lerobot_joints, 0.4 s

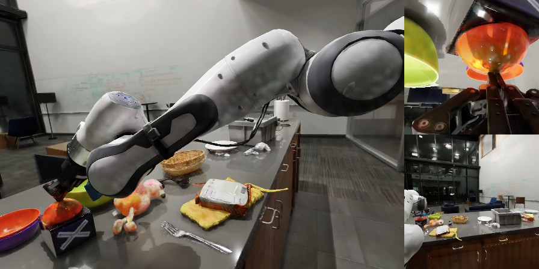R joints 47 58 6 -62 -12 166 7, 585 732 131, 44 55 -70, -78 62 0, 0. Camera -17 562 377, 90 -37 -21, -39 -92 -6
{"j1.pos": 47.0, "j2.pos": 58.4, "j3.pos": 6.5, "j4.pos": -61.8, "j5.pos": -12.0, "j6.pos": 165.6, "j7.pos": 6.8, "grip.pos": 0}

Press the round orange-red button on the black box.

{"j1.pos": 46.1, "j2.pos": 52.2, "j3.pos": 7.4, "j4.pos": -66.4, "j5.pos": -11.6, "j6.pos": 163.5, "j7.pos": 6.4, "grip.pos": 47}
